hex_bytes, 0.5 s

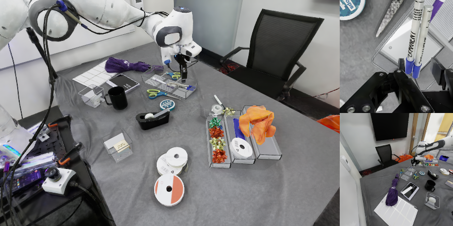R 41 532 849, 1 99 12, -6 -12 99, 43. Camera 632, -4 68 73, 100 6 0

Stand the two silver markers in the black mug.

8038047F07FD7FA7FE807
